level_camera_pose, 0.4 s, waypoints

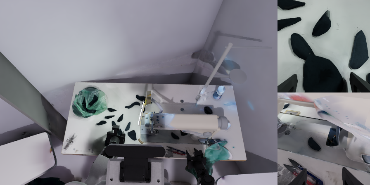R 299 1280 243, -21 47 86, 97 1 23, 47. L -151 1386 387, 9 67 74, 99 1 -14, 71. Camera 1409, -1 90 44, 100 1 0
R575820311479547586597501523047 L462847347509567574599501486071

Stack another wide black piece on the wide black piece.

R575820311478547586597501525047 L462849348510567574599501486072
